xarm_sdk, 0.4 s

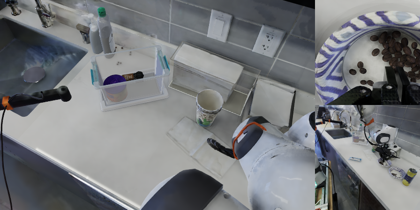R 608 -8 49, 7 4 -100, -49 87 0, 6. Camera 156 31 851, 40 40 -83, 71 -71 0
arm.set_servo_cartesian([607.9, -7.8, 48.9, -179.9, 4.9, -150.8])
arm.set_gripper_position(60)

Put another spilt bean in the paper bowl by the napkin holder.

arm.set_servo_cartesian([616.1, -8.1, 43.8, -179.6, 5.6, -150.2])
arm.set_gripper_position(0)
